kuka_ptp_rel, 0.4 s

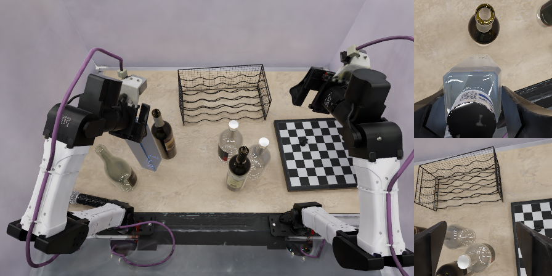R joints 5 60 91 -53 -2 16, 279 -259 410, 91 14 -38, 3 -96 -28, 88. L joints -22 67 98 -83 -1 -2, 208 224 336, 58 -20 -79, -34 -94 -1, 60. Camera -161 16 949, 48 0 -88, 0 -100 0

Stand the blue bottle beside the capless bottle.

L: PTP_REL {A1 17.81, A2 8.93, A3 4.76, A4 3.93, A5 2.51, A6 3.03}
L: GRIP(18.6)
